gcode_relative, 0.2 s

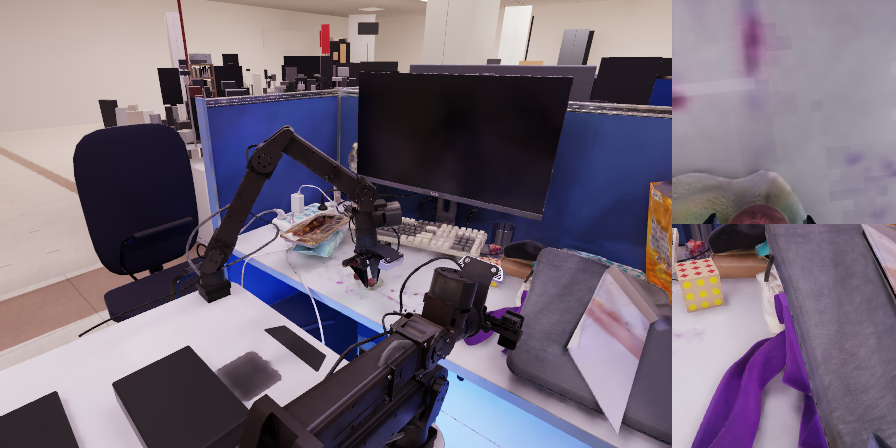R 244 -293 138, 96 3 -27, 3 -100 0, 88. L 310 40 20, -2 -20 -98, -100 5 1, 34. Camera -362 -522 554, 64 66 -39, 72 -70 0

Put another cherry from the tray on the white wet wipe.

T2 G91 G1 X0.1 Y0.1 Z2.7 A-0.1 B-0.1 C0.1 S35.5
